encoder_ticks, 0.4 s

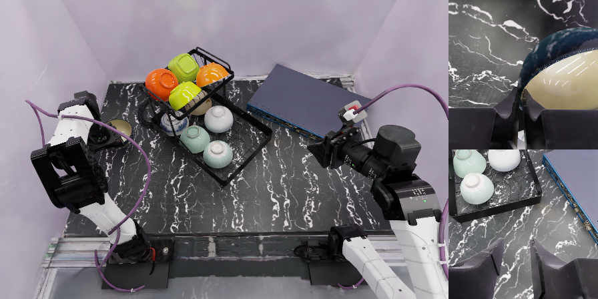R joints 8 38 53 -37 -24 -5, 221 -205 291, 79 52 -34, 53 -84 -5, 30. L joints 21 103 80 -60 -5 -98, 347 417 101, 10 12 -99, 86 48 14, 4. Camera -126 25 850, 51 2 -86, 0 -100 -2
2138,2478,2649,1628,1775,1990,30,2286,3215,2963,1364,1994,939,4

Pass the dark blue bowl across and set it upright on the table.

2091,2449,2601,1679,1706,1957,30,2309,3262,2989,1369,2026,913,0
